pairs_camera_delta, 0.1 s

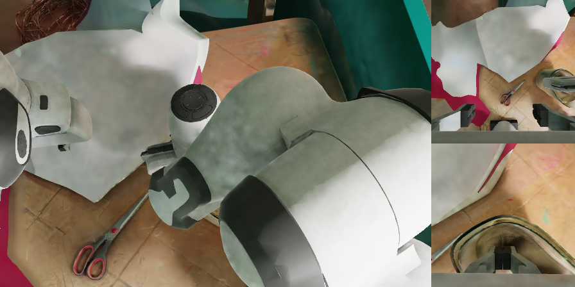R -32 41 1006, 0 36 93, 98 -19 7, 1. L -284 7 790, -1 38 92, 99 -12 6, 78. Camera 1053, 0 -37 -93

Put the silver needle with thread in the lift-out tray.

R: position x=+1 y=+0 z=+0 grip=+14
